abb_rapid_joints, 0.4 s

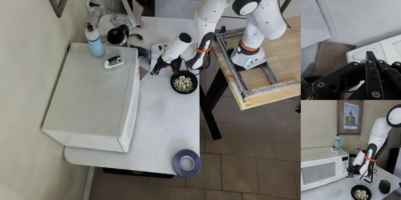R joints 10 32 -12 -138 -6 200 39, 596 -12 120, 49 -4 -87, 47 85 23, 0. Camera 782 720 1275, -10 -43 -90, -97 23 0
MoveAbsJ [10.1,31.9,-11.9,-137.8,-5.9,200.3,39.2], vmax, fine, tool0;
g_MoveTo 0.0;

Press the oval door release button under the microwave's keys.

MoveAbsJ [9.5,37.6,-11.4,-133.4,-5.4,204.0,38.8], vmax, fine, tool0;
